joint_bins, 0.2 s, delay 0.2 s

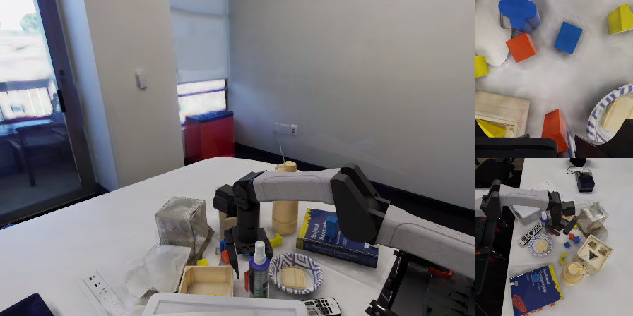R joints 4 174 158 -69 5 44, 522 53 61, 9 -8 -99, -65 -76 0, 64. Camera 174 512 619, 60 -71 -37, -77 -63 -2

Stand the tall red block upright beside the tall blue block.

128 130 132 126 128 128 218
